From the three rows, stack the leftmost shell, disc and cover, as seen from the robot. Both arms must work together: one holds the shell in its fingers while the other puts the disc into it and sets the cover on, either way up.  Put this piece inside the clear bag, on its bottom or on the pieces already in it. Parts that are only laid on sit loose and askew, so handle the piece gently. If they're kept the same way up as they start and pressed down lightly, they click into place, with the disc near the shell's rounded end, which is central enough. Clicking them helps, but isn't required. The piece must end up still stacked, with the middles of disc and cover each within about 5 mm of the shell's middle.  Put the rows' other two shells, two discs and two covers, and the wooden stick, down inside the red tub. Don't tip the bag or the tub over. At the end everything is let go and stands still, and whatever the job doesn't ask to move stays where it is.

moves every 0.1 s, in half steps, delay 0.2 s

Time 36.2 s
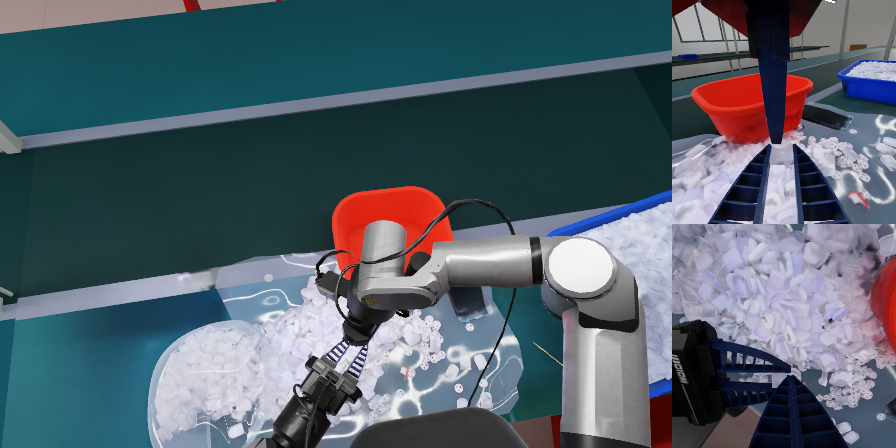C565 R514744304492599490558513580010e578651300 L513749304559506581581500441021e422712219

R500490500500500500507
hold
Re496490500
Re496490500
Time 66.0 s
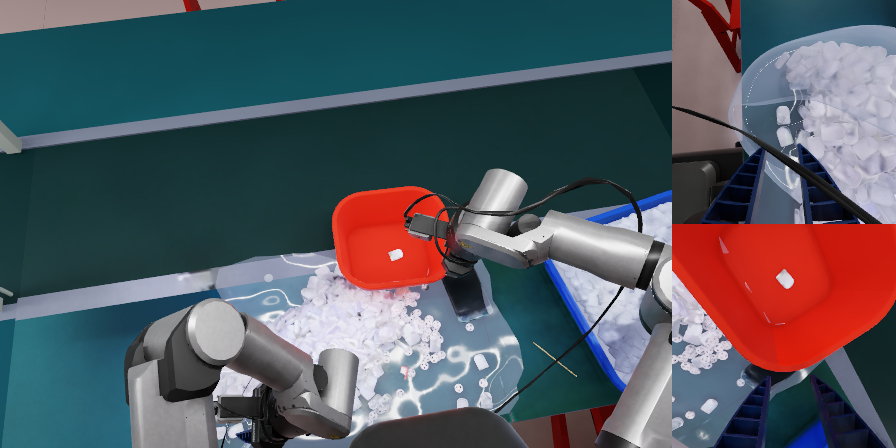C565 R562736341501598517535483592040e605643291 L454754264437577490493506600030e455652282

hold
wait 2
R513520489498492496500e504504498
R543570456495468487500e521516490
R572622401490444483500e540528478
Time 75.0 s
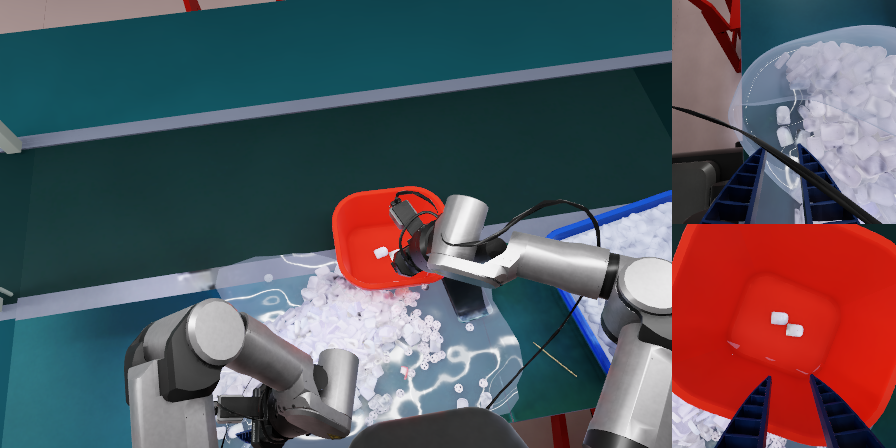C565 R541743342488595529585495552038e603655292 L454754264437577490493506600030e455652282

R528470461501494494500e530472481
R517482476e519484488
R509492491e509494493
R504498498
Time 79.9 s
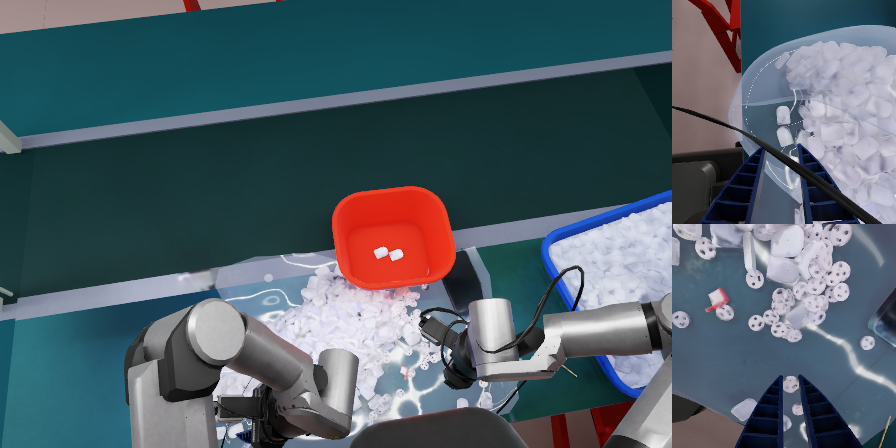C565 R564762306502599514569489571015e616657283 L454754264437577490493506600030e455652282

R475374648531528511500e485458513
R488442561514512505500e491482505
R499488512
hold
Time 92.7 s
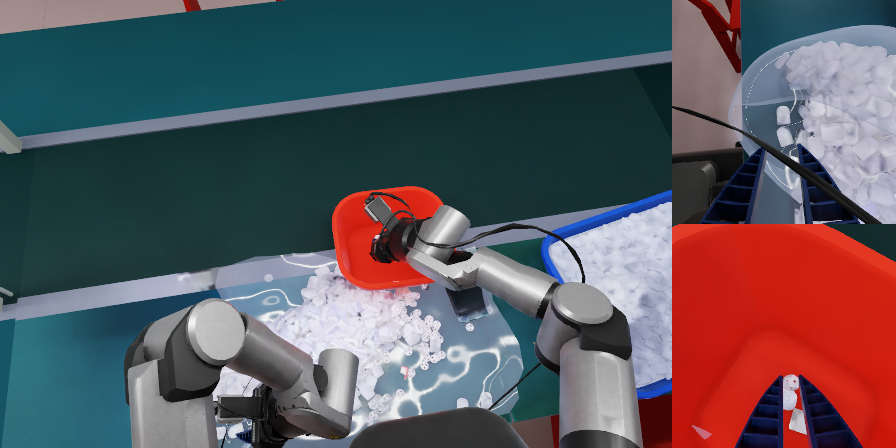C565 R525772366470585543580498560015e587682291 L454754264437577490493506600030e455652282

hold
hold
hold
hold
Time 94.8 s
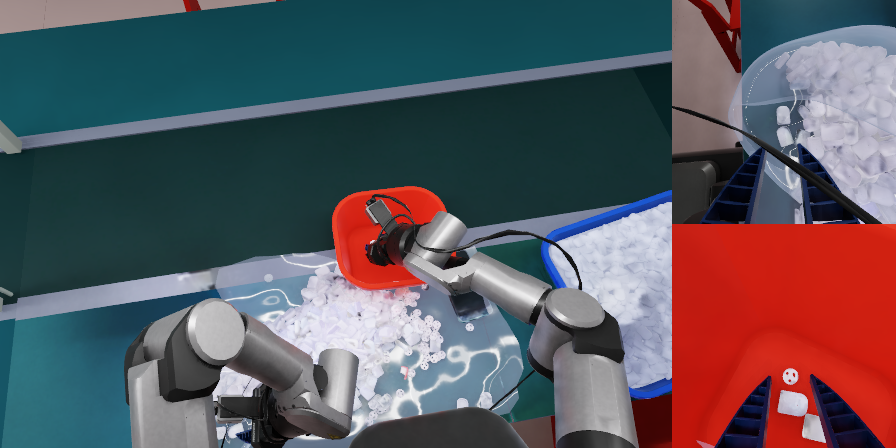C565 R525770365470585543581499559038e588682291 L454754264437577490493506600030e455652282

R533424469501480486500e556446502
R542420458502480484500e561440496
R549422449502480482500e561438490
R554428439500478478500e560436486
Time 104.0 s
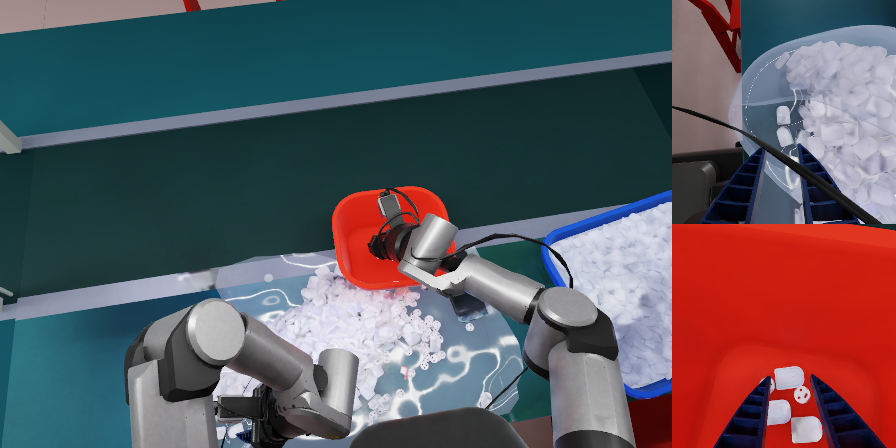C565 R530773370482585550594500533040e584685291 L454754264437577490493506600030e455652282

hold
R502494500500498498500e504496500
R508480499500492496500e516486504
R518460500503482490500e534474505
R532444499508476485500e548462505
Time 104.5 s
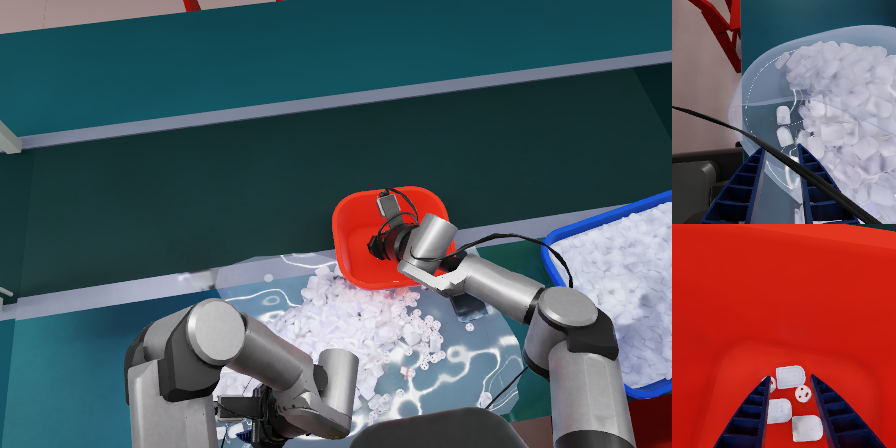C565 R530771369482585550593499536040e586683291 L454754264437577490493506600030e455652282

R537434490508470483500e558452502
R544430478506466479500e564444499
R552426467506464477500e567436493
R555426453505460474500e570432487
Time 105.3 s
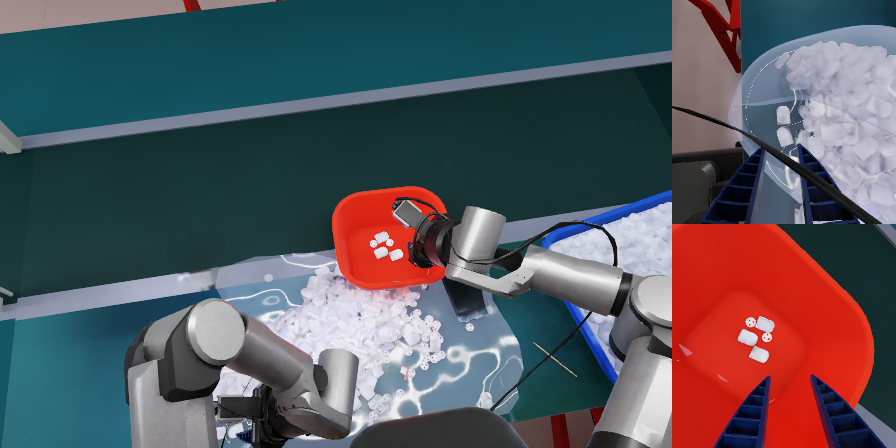C565 R549745355486587546559470575040e609661288 L454754264437577490493506600030e455652282

R548466439498476480500e539454470
R533476451497480486500e529466475
R525484472499490490500e518480484
R511494487e507492493
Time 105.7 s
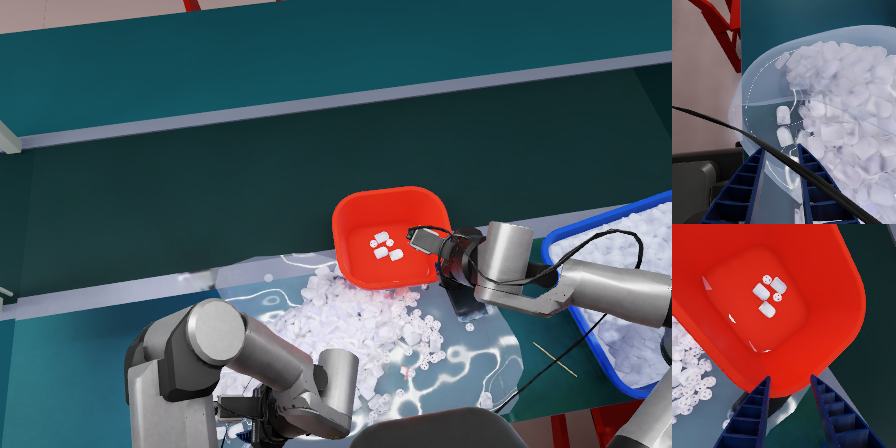C565 R558738342490590543539464585040e617652283 L454754264437577490493506600030e455652282

R502498498
hold
hold
hold
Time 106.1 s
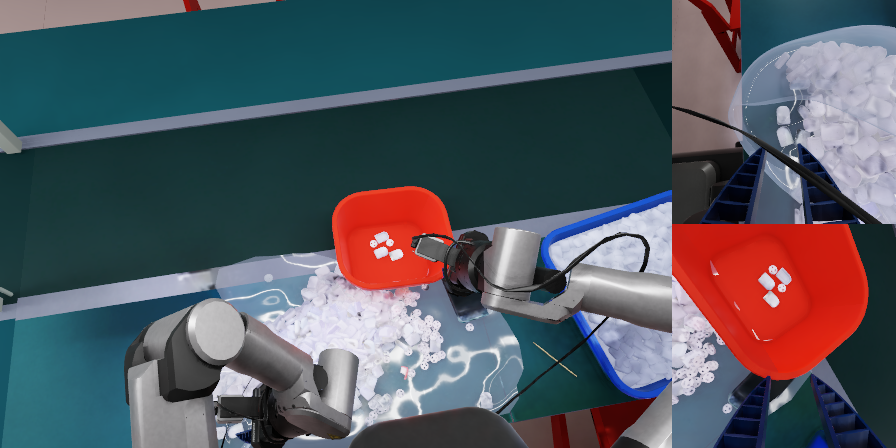C565 R559737341491590543537463585040e620651280 L454754264437577490493506600030e455652282

R517530470494494495500e509504493
R550600384478480484500e522520478
R583660275456464473500e536534461
R557608333468476483500e525524472
R554590306463476488500e525520468
R556584263457466490500e530520459
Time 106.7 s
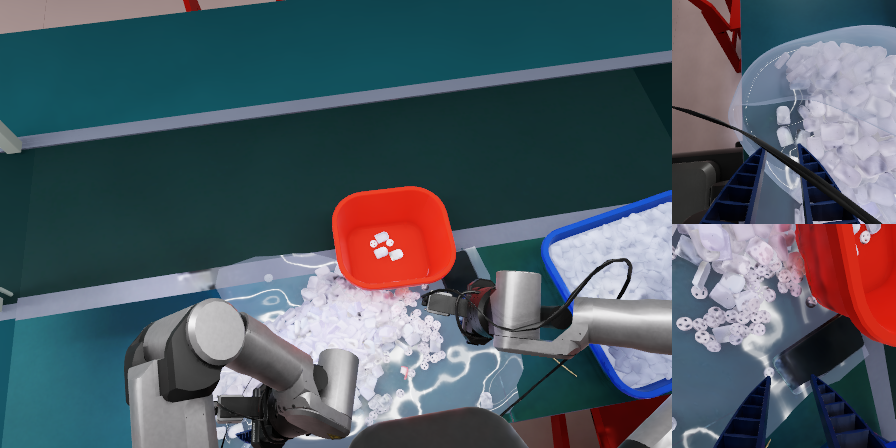C565 R571759311497597523517478596040e624655276 L454754264437577490493506600030e455652282

R549564278456476494500e526518464
R518518405482492500500e512506483
R504502482
hold
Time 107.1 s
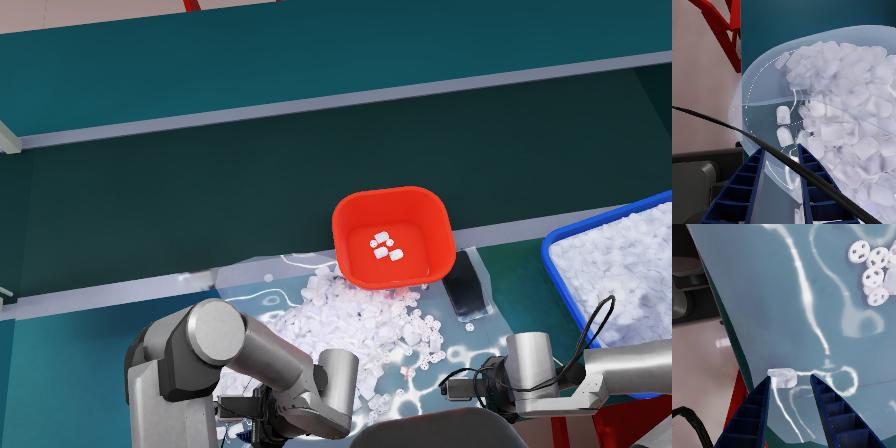C565 R579771276500600500500500600040e628658271 L454754264437577490493506600030e455652282

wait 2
R498506500
R498512500
R500510500
R500510498
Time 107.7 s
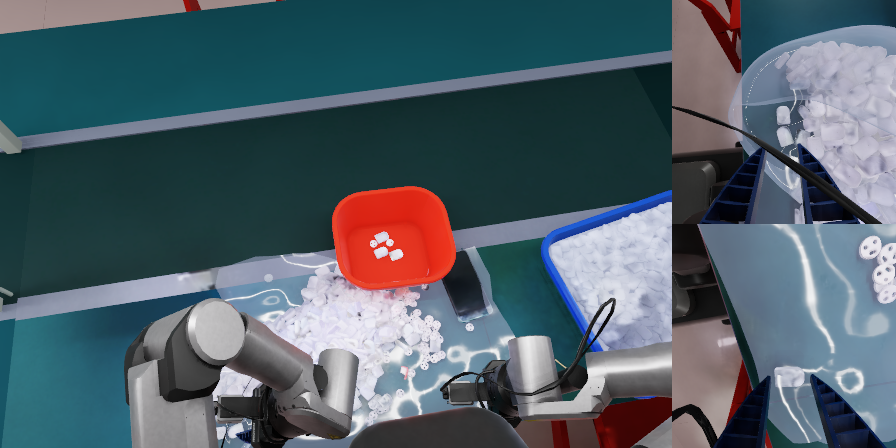C565 R579772276500600501500499600040e628658270 L454754264437577490493506600030e455652282

R498512500
R498512498
R500510498
R500510498
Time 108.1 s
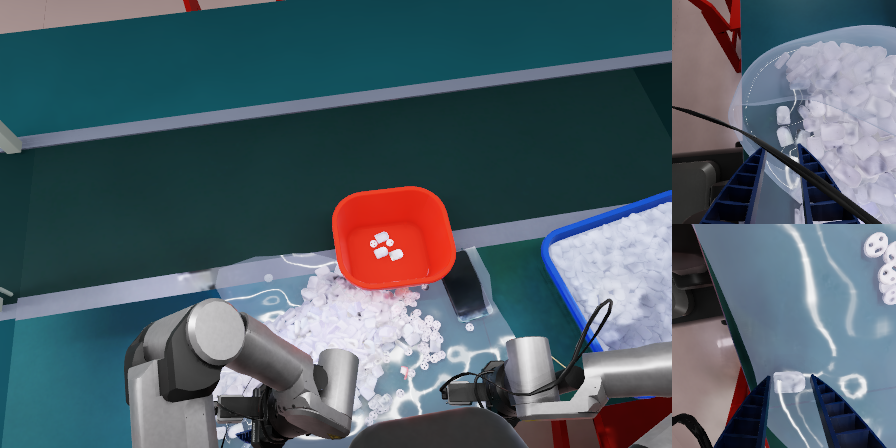C565 R579774276500600501500499600040e628660270 L454754264437577490493506600030e455652282

R500506500498500500484
R498502498498500500484
R500502500500498500490
R498502500500498500493
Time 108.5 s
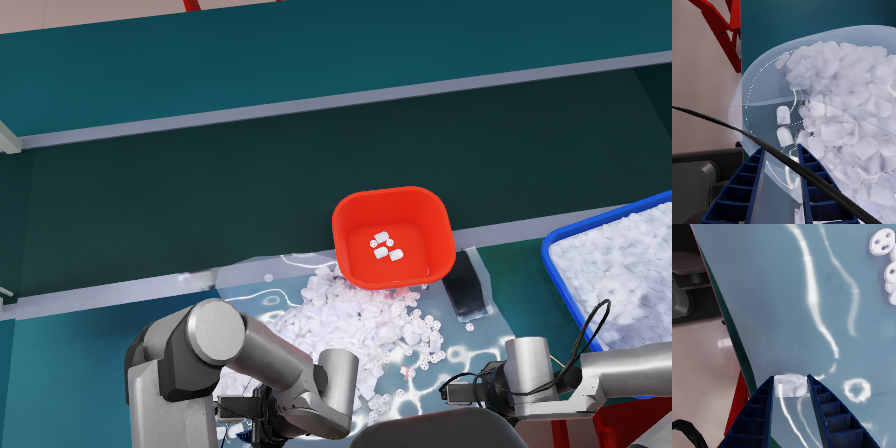C565 R579775276500600500501500600030e627660271 L454754264437577490493506600030e455652282

R498502498500500500493
R498502498500500500493
R498490498
R498478498
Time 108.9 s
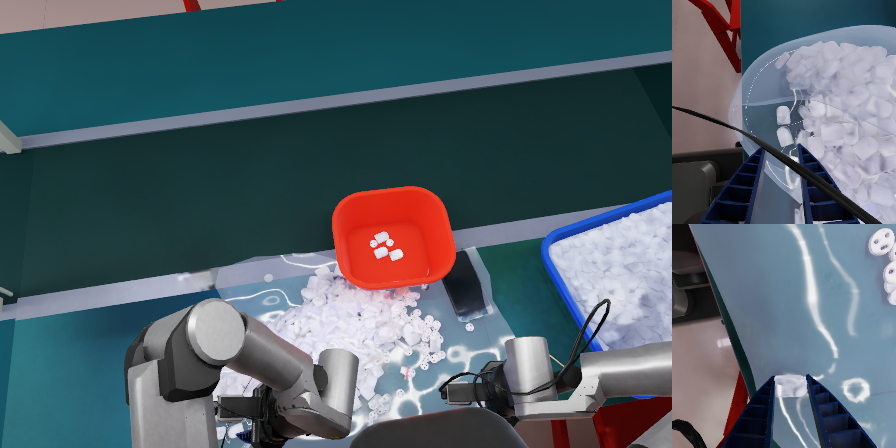C565 R579775276500600500500500600030e627660271 L454754264437577490493506600030e455652282

R502474502
R502484504
R502494502
R500498500500500500504
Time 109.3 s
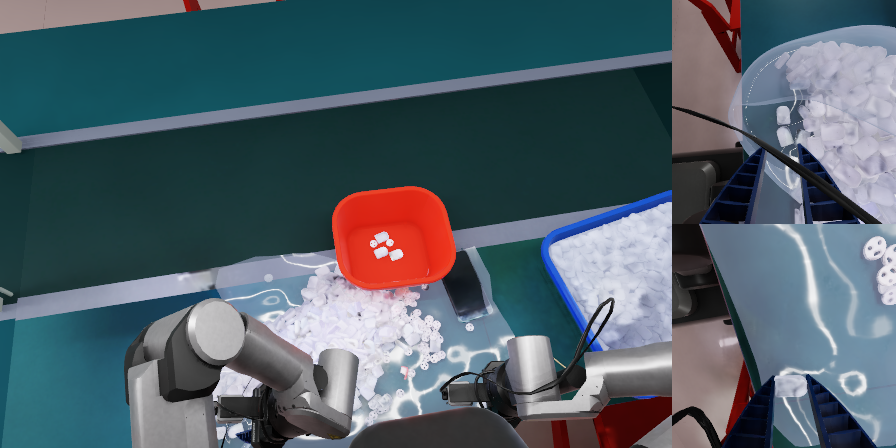C565 R579771276500600500500500600030e628658270 L454754264437577490493506600030e455652282

R502500502500500500490
hold
R502500502500500498504
hold
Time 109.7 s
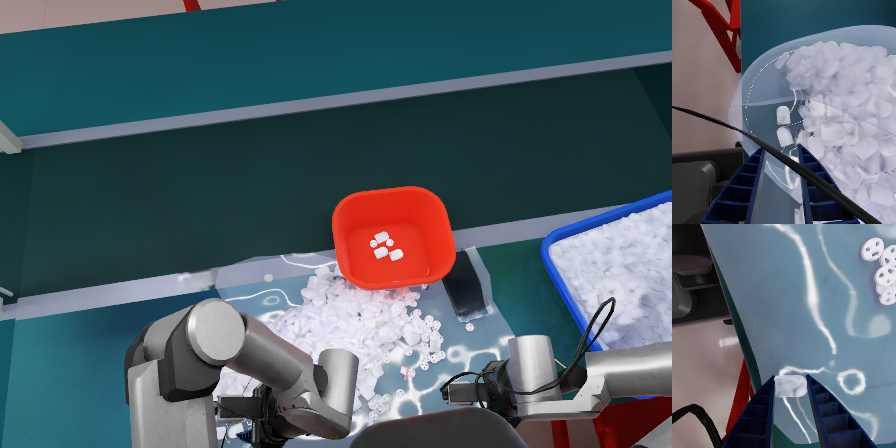C565 R579771276500600500500500600030e628658270 L454754264437577490493506600030e455652282

hold
hold
R498500500500500500490
R492492543508506501490e493498509
R466462651524522500504e476494534
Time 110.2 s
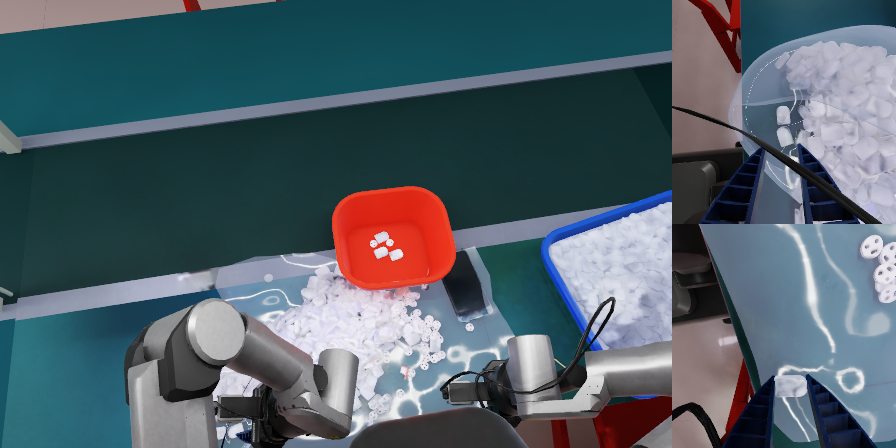C565 R579771276500600500500500600030e627657272 L454754264437577490493506600030e455652282

R429408760542538506500e454486558
R441424687531524507500e466488541
R426392675531528513500e462480540
R405354681528540523500e451472547
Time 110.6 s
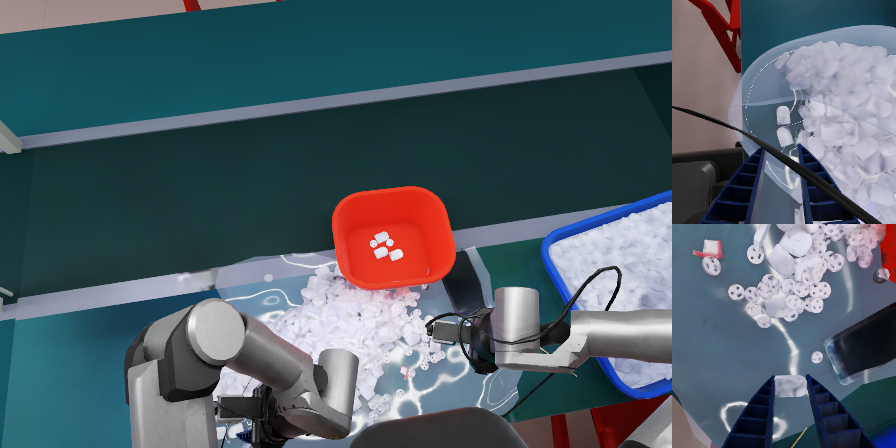C565 R569758312499598520519481596030e621655278 L454754264437577490493506600030e455652282

R403356659528528525490e458470538
R459434562511510509490e480486516
R493488511502502500504
hold
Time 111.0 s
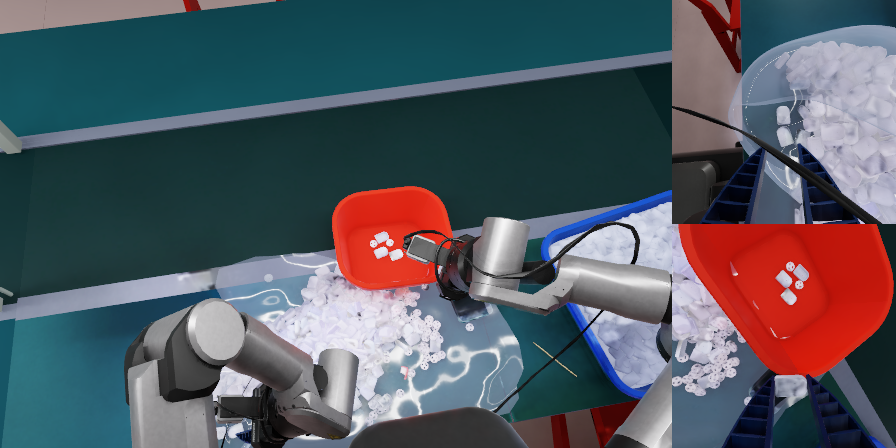C565 R555736338492594534540472587030e615651284 L454754264437577490493506600030e455652282

hold
R502502498500500500490
R498504504500502502490e498504502
R486512515497506506504e489512509
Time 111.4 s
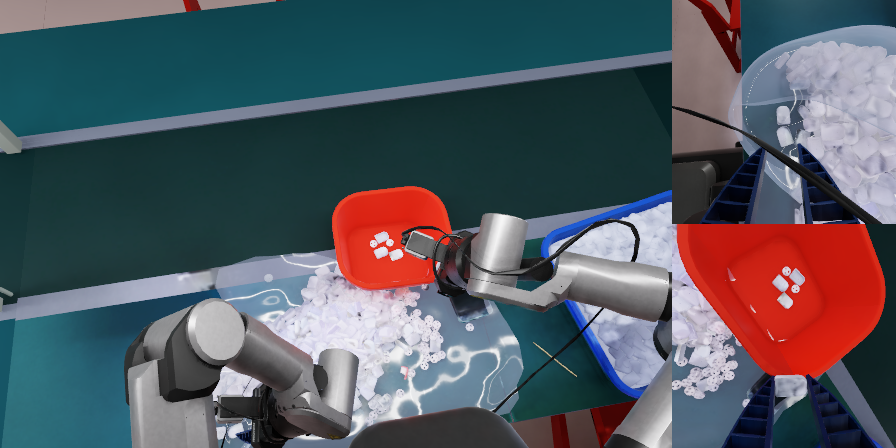C565 R555736338492594534540472587030e614652285 L454754264437577490493506600030e455652282

R469524529497510510500e476522518
R456536542499514514500e465534525
R447548549496520518490e457544526
R443558550494524519504e447550527
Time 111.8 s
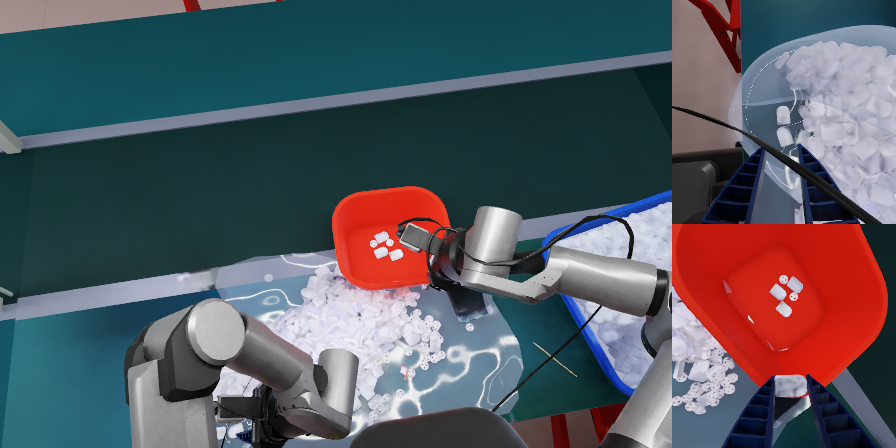C565 R549740343488593534548476584030e610656288 L454754264437577490493506600030e455652282

R438564552494524519500e439554524
R439572548494526517500e435558522
R441574542494528517500e432558515
R446574535494526517500e435554509
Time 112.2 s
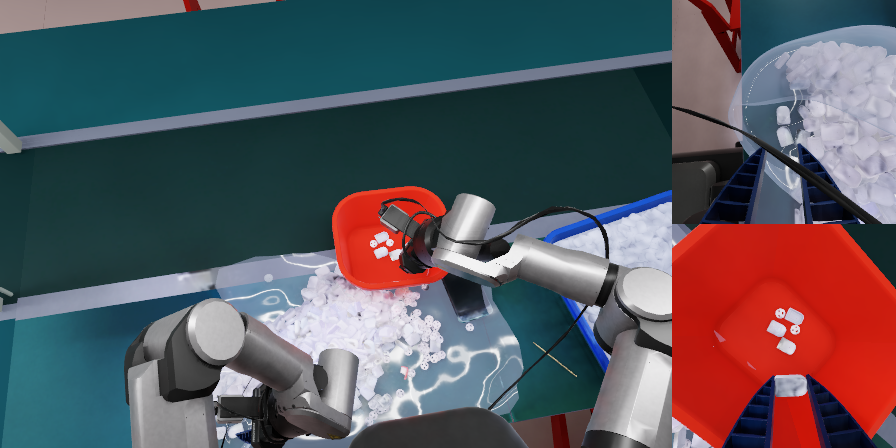C565 R537753354482593533565487574030e598666293 L454754264437577490493506600030e455652282

R453572527495526514500e437550504
R462566518495522510500e442544500
R467556509497518510500e452536497
R479542506497514508500e466526495
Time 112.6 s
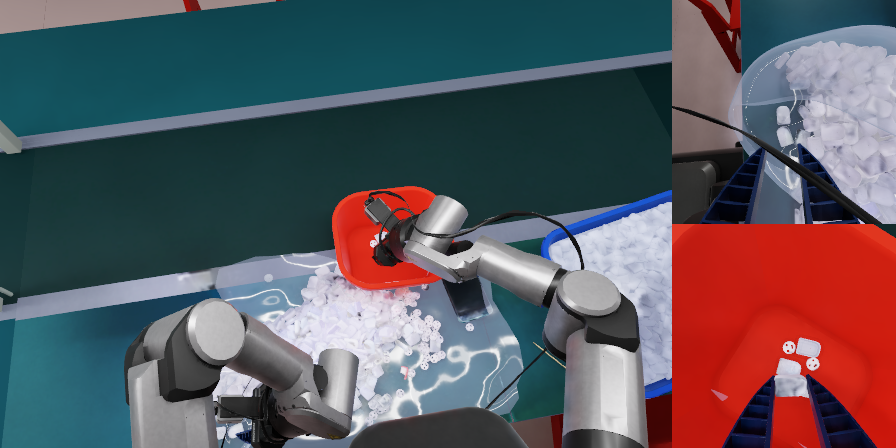C565 R526768360478592533578497562030e586676294 L454754264437577490493506600030e455652282

R490526501498508502500e478516496
R496510502e490506499
hold
hold
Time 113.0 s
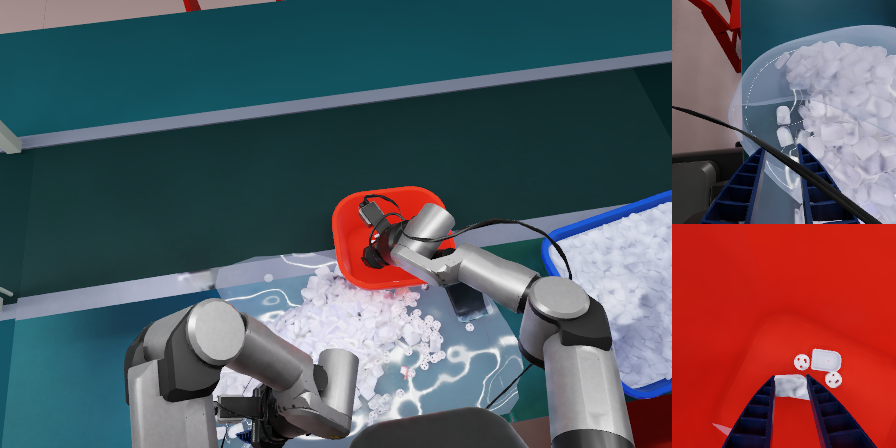C565 R523773361477591533583500556030e580680294 L454754264437577490493506600030e455652282

hold
hold
R500498500500498500514
R500496500500500500508
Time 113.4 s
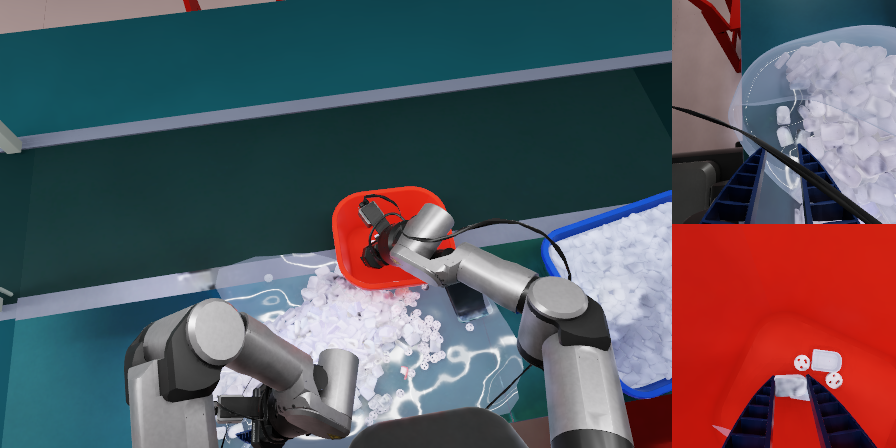C565 R524773361478591534583500556030e580680294 L454754264437577490493506600030e455652282

R500496500
hold
R504500500
R506500503
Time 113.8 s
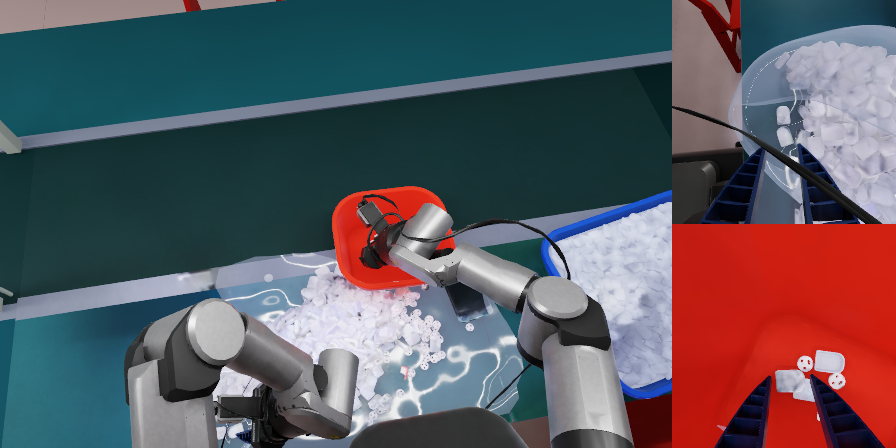C565 R523773360477591533583500556038e580680294 L454754264437577490493506600030e455652282

R506500503
R504500500
hold
hold
hold
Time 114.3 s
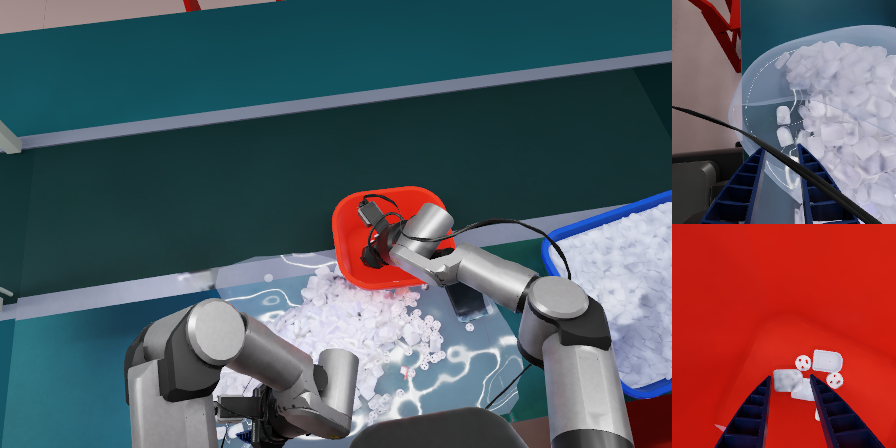C565 R523773361477591534583500556038e581679294 L454754264437577490493506600030e455652282

R505492507504494498500e508494501
R520470520513478489500e519478506
R540442538524460478500e533454511
R556418546532446467500e547434513
R574406544533438457500e556418508
R585402531531434453500e562410500
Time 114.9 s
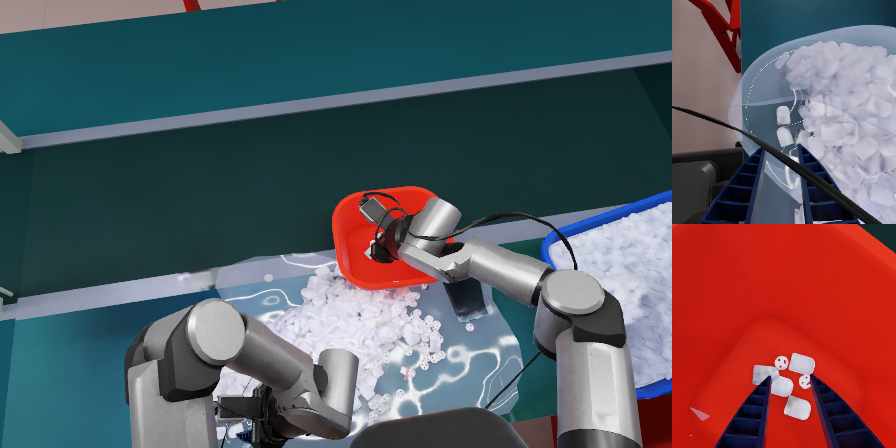C565 R531763367481589542563478575038e587671295 L454754264437577490493506600030e455652282

R595404516529434451500e567406489
R595416500523440452500e567410479
R586430485517446455500e559422472
R575444477512456463500e551436469
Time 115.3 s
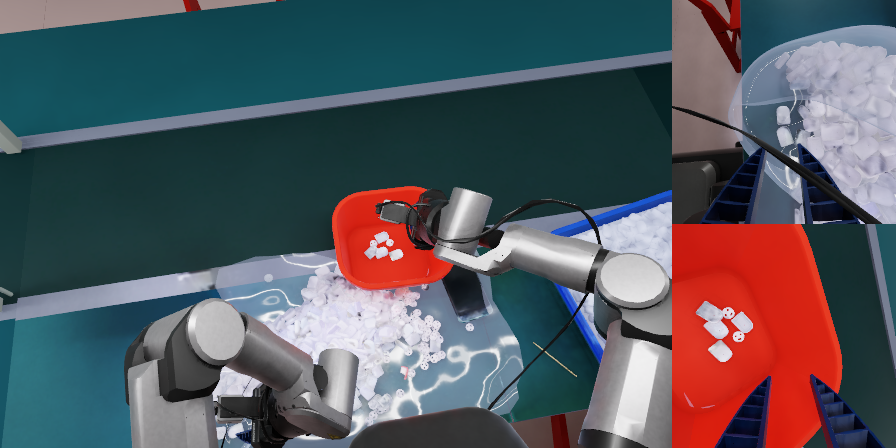C565 R551744371490584553509448585038e599654294 L454754264437577490493506600030e455652282

R555460477507468473500e539452472
R532478483504482484500e524472482
R509490493502494496500e509490493
hold
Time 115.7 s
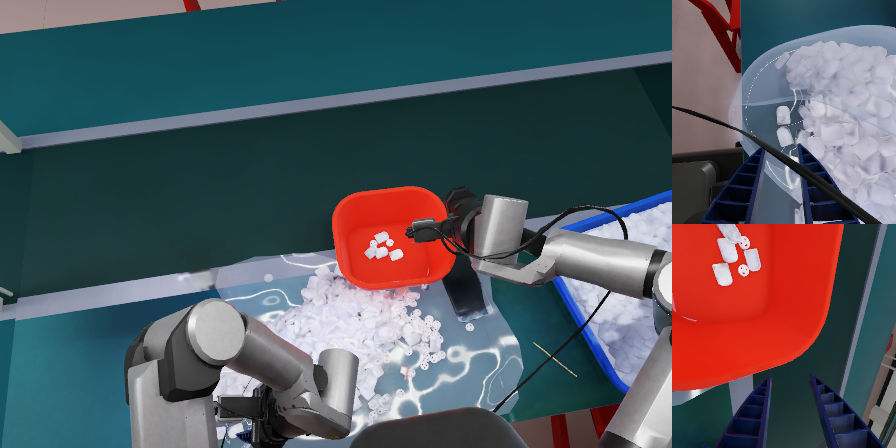C565 R563735367495583556478444580038e608644289 L454754264437577490493506600030e455652282

hold
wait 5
R543534474493496489500e515506489
R647610396477486468500e554518463
R751678284455476447500e592524427
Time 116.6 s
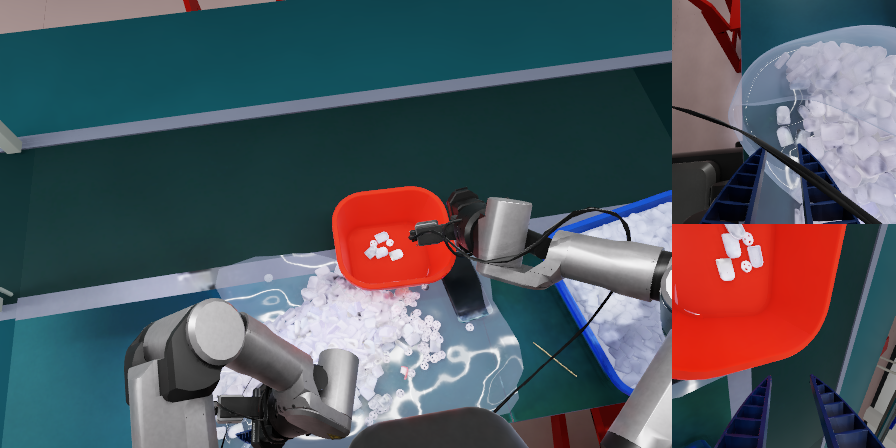C565 R565737365495583555474445580038e612644286 L454754264437577490493506600030e455652282

R678624331465486464500e562516446
R664602290459486470500e559506436
R674592236451474469500e565498418
R629566298462490478500e542498442
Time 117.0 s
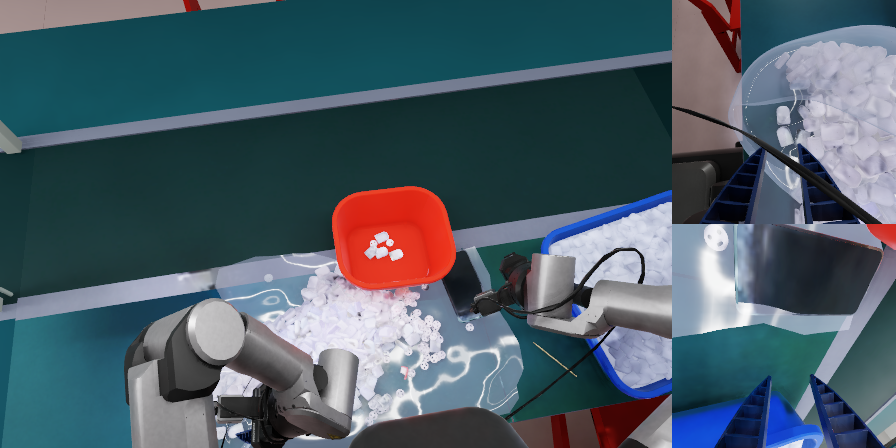C565 R603763331513593535448476582038e623646276 L454754264437577490493506600030e455652282

R554524389479494492500e519496468
R521508452490494497500e510498485
R515506473
hold
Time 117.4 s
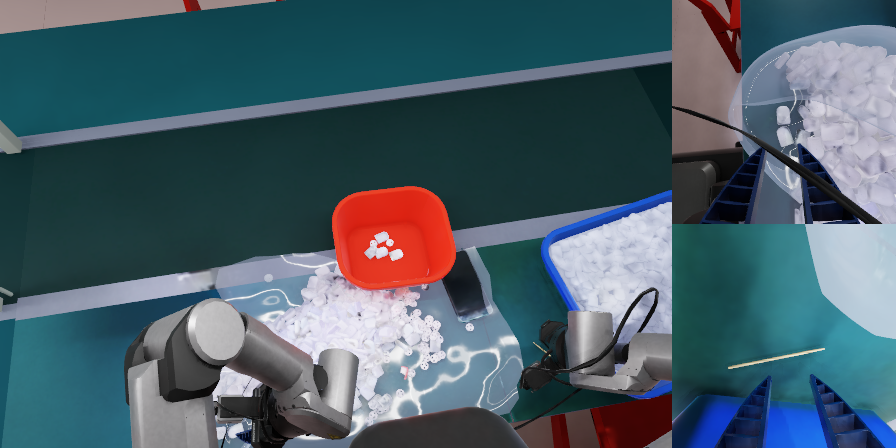C565 R623772298523596516442500582038e630646267 L454754264437577490493506600030e455652282

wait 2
R502512502
R503522506
R504522504
R506518503
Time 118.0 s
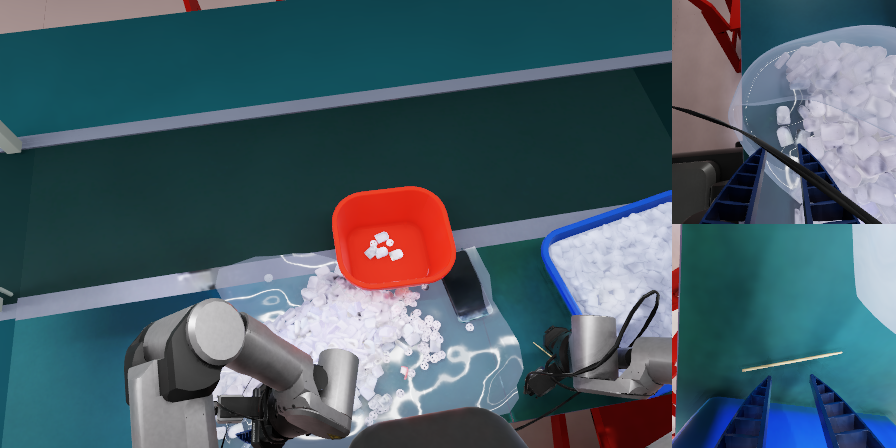C565 R623774299522596516442500581038e630647267 L454754264437577490493506600030e455652282

R506516503e507522491
R504514502e510522485
R504510498
R495506489495502506500
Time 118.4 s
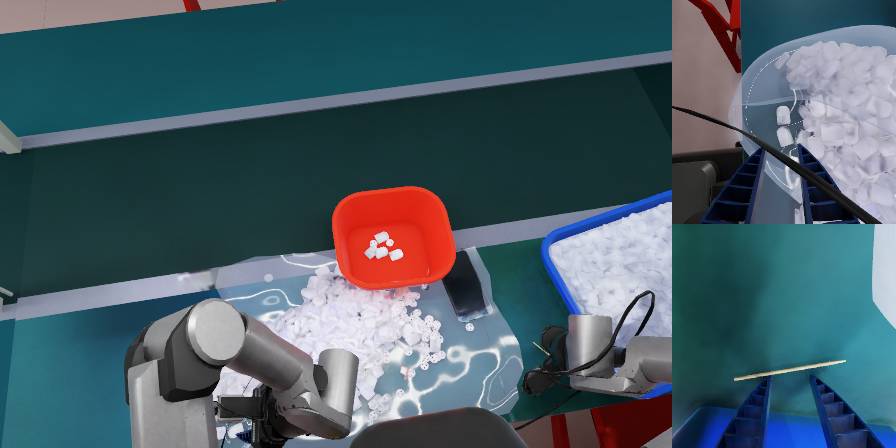C565 R623777300522596516441500581038e630650267 L454754264437577490493506600030e455652282

R482502484491500513500
R485500488493500509500
R487500489495500508500e510504485
R482502484493500511500e510504483
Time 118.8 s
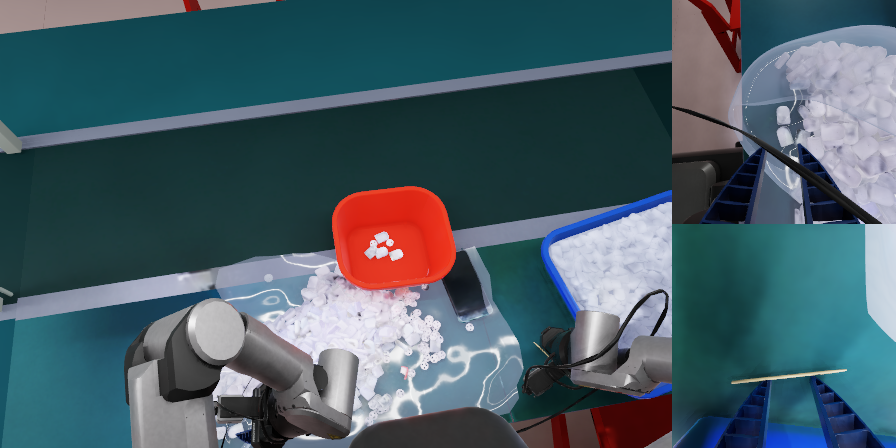C565 R622778298517598512442500581038e631650266 L454754264437577490493506600030e455652282

R487502487493502509500
R489502489493500507500
R485502486493500509500
R485502486493502509500
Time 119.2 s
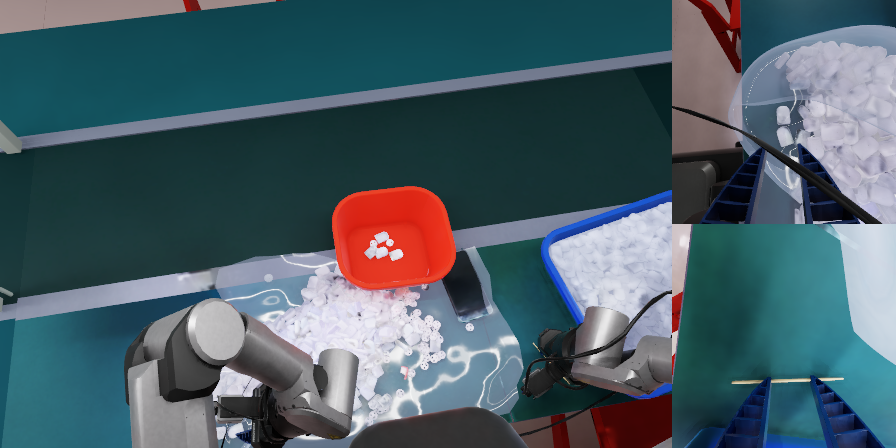C565 R618778296510599507441500581038e632650264 L454754264437577490493506600030e455652282

R491502491495502506500
R491502491495500506500
R487502489495500508500
R489502489495500508500e505504490
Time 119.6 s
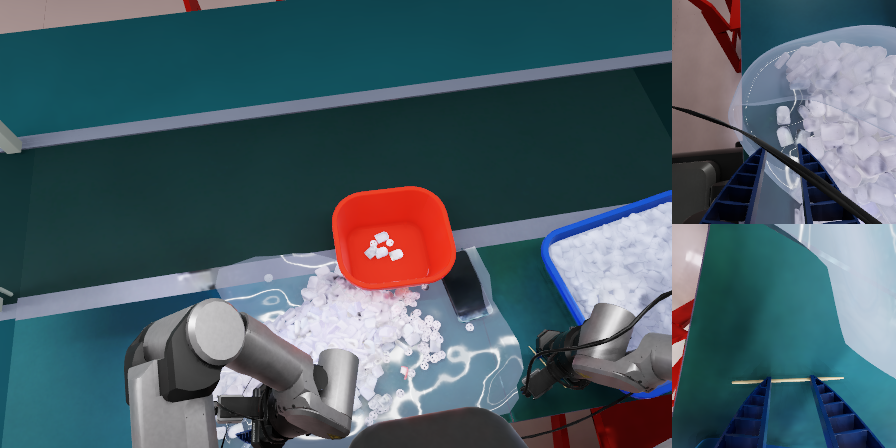C565 R616778294505600503442500581038e632650264 L454754264437577490493506600030e455652282

R489502489495500506500
R493502489496502504500
R497494494
R502488498
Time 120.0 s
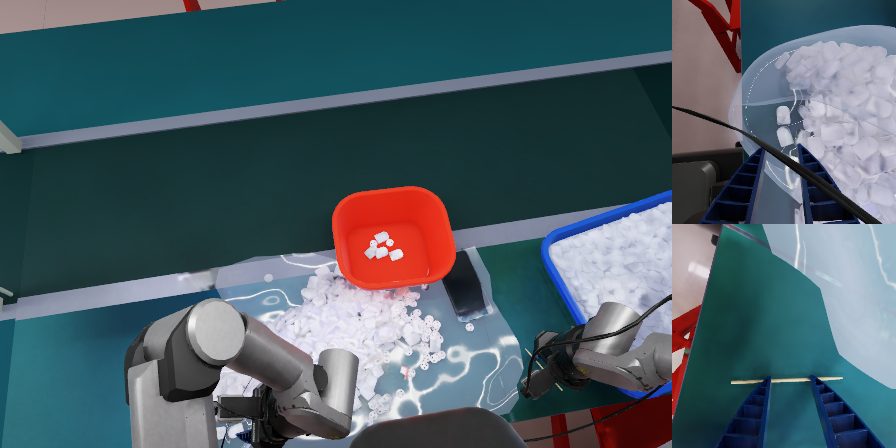C565 R614778293500600501442500581038e633649263 L454754264437577490493506600030e455652282

R498480498500514500474
R493474493500528500474
R492482495500518500485
R498494498500546500500
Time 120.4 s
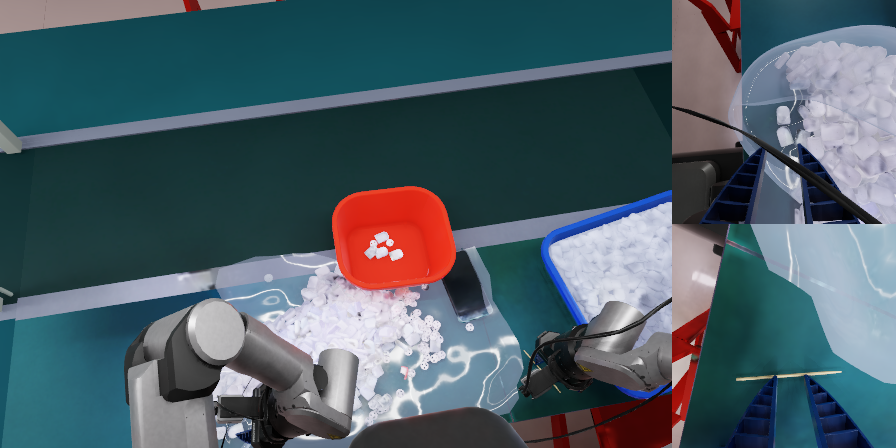C565 R613775292500600500451500587015e633648262 L454754264437577490493506600030e455652282

R502498500500584500500
R502500498498592500500
R502500500498592500500
R500502500500590500500
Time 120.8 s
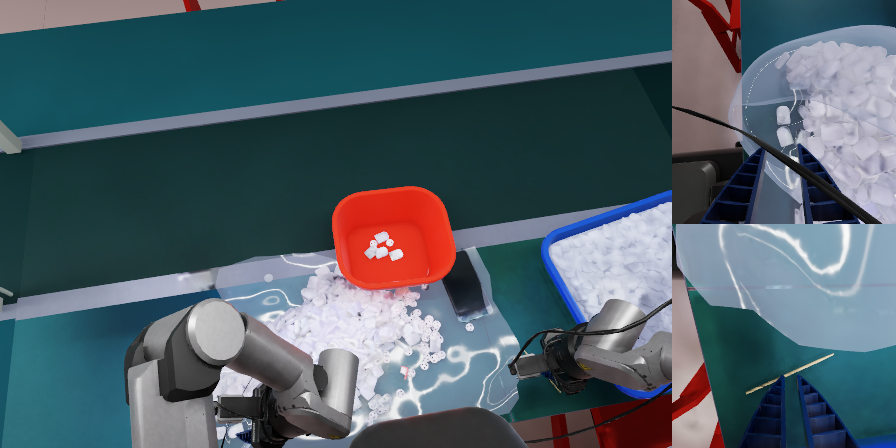C565 R612773292500600500501500600012e633647261 L454754264437577490493506600030e455652282

R502502498500592498500
R500502496498592500500
R500500500500592500500
R502500500500550500500
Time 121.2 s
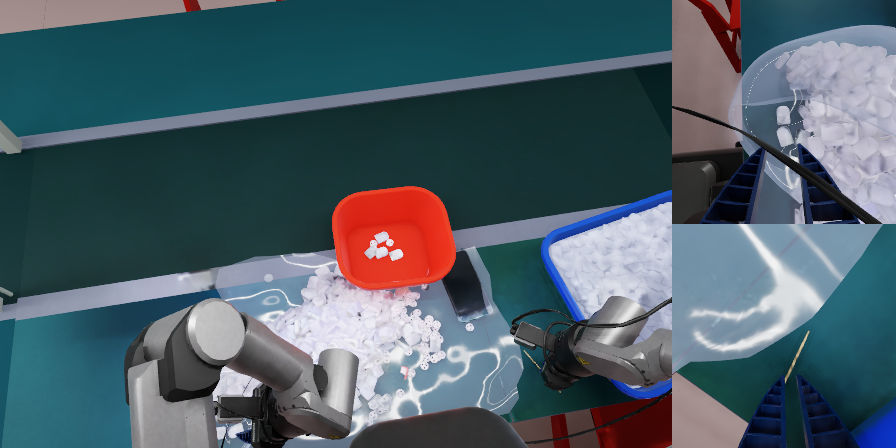C565 R612774292500600500566500575012e633648261 L454754264437577490493506600030e455652282

R500502498498508500500
hold
hold
hold
